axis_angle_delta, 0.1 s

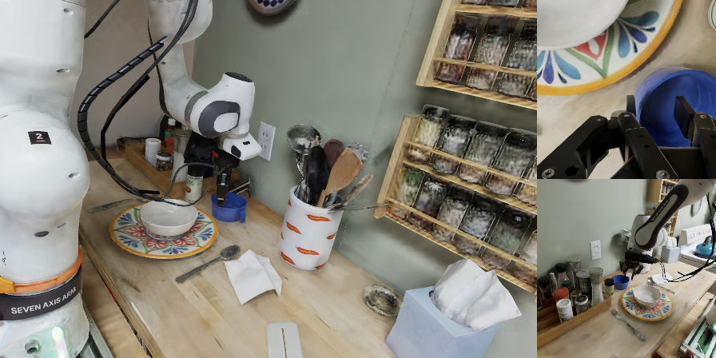R 463 161 77, 10 13 -99, 63 76 17, 41. Camera -86 -514 513, 68 63 -38, 72 -67 18

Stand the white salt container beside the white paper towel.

position: -5.9 5.9 2.8; rotation: -0.78 -0.62 -0.05 7.6; gripper: 6.7
